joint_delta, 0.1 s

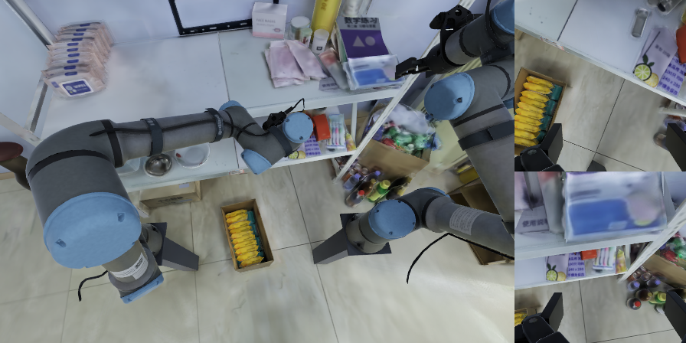R joints -72 -54 -111 -76 81 15, 378 -493 1180, 49 -1 -87, -1 -100 1, 87. L joints -147 -106 -100 -53 108 -89, 288 -118 930, 36 1 -93, 51 -84 19, 88. Camera -180 -3 1691, 45 -2 -89, -5 -100 0

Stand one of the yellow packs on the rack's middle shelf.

L491372492614464357500
